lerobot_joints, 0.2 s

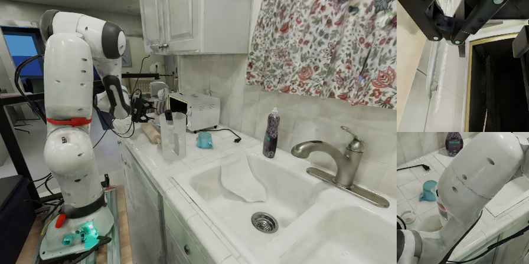R joints 7 12 61 -133 -111 123 44, 376 519 326, 89 27 -37, 35 11 93, 62. Camera 123 -612 658, 41 83 -38, 89 -45 0
{"j1.pos": 7.0, "j2.pos": 12.4, "j3.pos": 61.4, "j4.pos": -132.8, "j5.pos": -110.9, "j6.pos": 123.0, "j7.pos": 44.3, "grip.pos": 70}

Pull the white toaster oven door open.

{"j1.pos": 10.9, "j2.pos": 6.2, "j3.pos": 62.7, "j4.pos": -138.5, "j5.pos": -112.3, "j6.pos": 112.7, "j7.pos": 52.2, "grip.pos": 100}
